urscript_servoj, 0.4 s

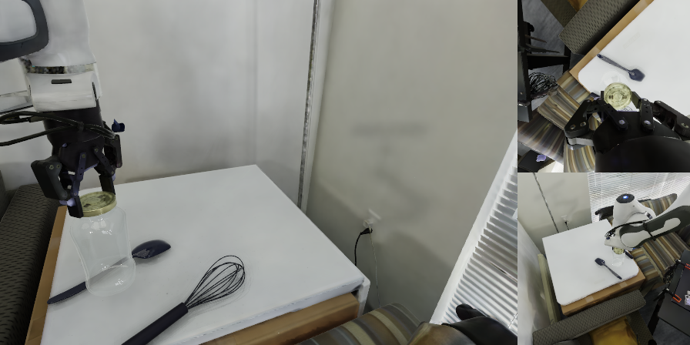R joints 42 19 -32 -124 14 139 73, 553 89 209, -1 -3 -100, 96 27 -2, 65. Camera 334 -360 492, 76 47 -45, 54 -84 4
servoj([0.7249, 0.3396, -0.5611, -2.1629, 0.2491, 2.4251, 1.2793])
rq_move(66)

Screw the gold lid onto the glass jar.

servoj([0.6304, 0.2747, -0.5278, -2.2961, 0.2478, 2.5251, 0.9256])
rq_move(181)
